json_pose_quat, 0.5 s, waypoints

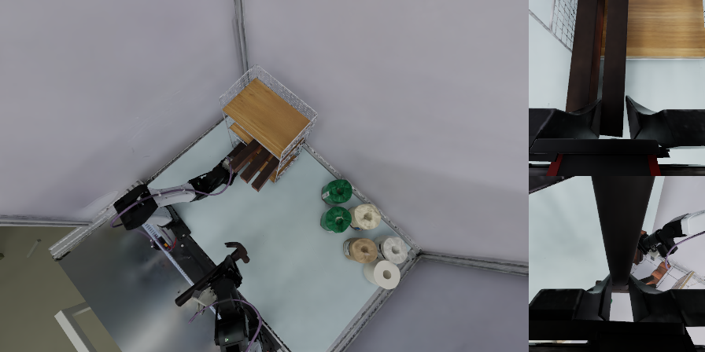R 137 -11 241, 8 67 -74, 9 74 67, 29. L 368 311 41, 80 17 -58, 19 -98 -3, 39. Camera 295 -15 1124, 16 19 -97, 77 -64 0
{"right": {"position": [0.137, -0.011, 0.241], "rotation": [0.023, 0.056, 0.931, 0.359], "gripper": 0.029}, "left": {"position": [0.368, 0.311, 0.041], "rotation": [0.055, -0.885, -0.078, -0.456], "gripper": 0.039}}

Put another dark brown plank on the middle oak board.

{"right": {"position": [0.137, -0.011, 0.242], "gripper": 0.000}, "left": {"position": [0.400, 0.307, 0.041], "rotation": [0.051, -0.875, -0.090, -0.472], "gripper": 0.040}}
